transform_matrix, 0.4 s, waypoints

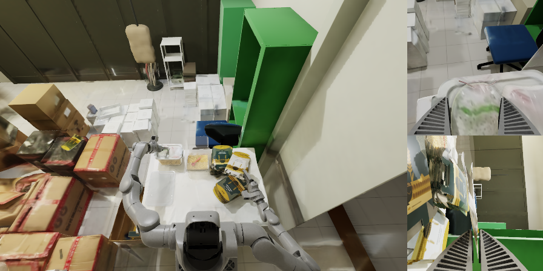R 478 -315 186, 96 26 -9, 8 2 100, 11. L 746 361 156, 55 -15 -82, -17 -98 6, 85. Camera -113 -15 1388, 63 0 -78, -2 -100 -2
right matrix: -0.260 0.083 0.962 0.478 0.966 0.022 0.259 -0.315 0.001 0.996 -0.086 0.186; gripper: 0.011
left matrix: 0.819 -0.174 0.547 0.746 -0.108 -0.983 -0.151 0.361 0.564 0.064 -0.824 0.156; gripper: 0.085

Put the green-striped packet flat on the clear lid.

right matrix: -0.271 0.085 0.959 0.443 0.963 0.019 0.271 -0.224 0.005 0.996 -0.087 0.179; gripper: 0.010
left matrix: 0.821 -0.177 0.543 0.745 -0.111 -0.982 -0.152 0.359 0.560 0.065 -0.826 0.144; gripper: 0.087
